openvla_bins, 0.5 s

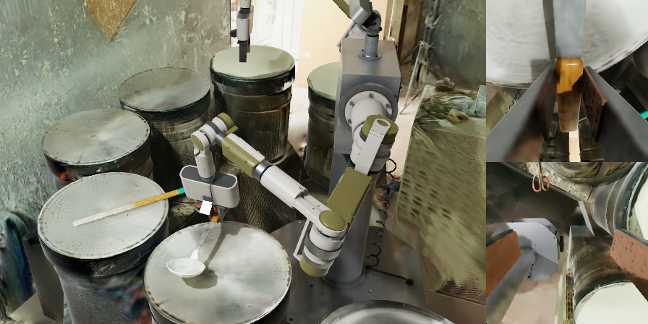R 7 -412 2150, -1 82 57, 15 -56 81, 84. L -73 147 1558, 10 66 75, -93 -20 30, 22. Camera 1967, 0 -83 -56

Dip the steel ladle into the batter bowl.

128 128 128 128 128 128 255 137 127 119 126 127 122 0
